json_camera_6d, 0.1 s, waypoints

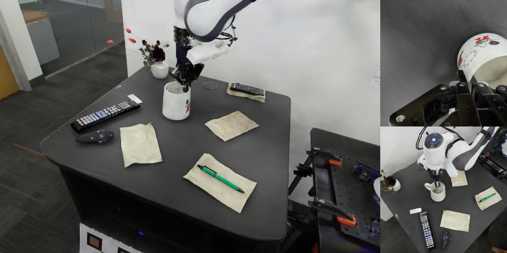R -11 -131 783, -3 74 67, -77 41 -49, 7. Camera 481, 9 -77 -63
{"arm": {"position": [-0.011, -0.131, 0.783], "rotation": [0.638, 0.527, -0.562, -0.770, 0.409, -0.490], "gripper": 0.007}}

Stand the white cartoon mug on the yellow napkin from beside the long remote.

{"arm": {"position": [0.022, -0.146, 0.745], "rotation": [0.395, 0.610, -0.688, -0.918, 0.234, -0.320], "gripper": 0.000}}
